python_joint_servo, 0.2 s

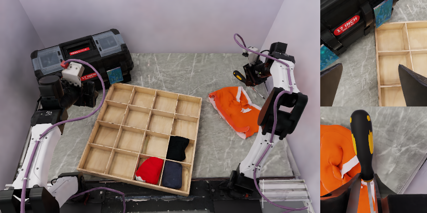R joints -20 118 103 -51 -22 -47, 457 -429 119, 48 22 -85, 51 -86 7, 21. L joints 4 59 49 -16 19 9, 337 277 225, 87 -26 -42, -29 -96 0, 89. Camera -180 16 949, 52 -3 -85, -2 -100 2
right.servo_j([-0.346, 2.054, 1.792, -0.890, -0.381, -0.813])
right.gripper.move(0.021)
left.servo_j([0.066, 1.035, 0.852, -0.277, 0.326, 0.155])
left.gripper.move(0.089)

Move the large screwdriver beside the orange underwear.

right.servo_j([-0.432, 1.769, 1.561, -0.833, -0.281, -0.585])
right.gripper.move(0.001)
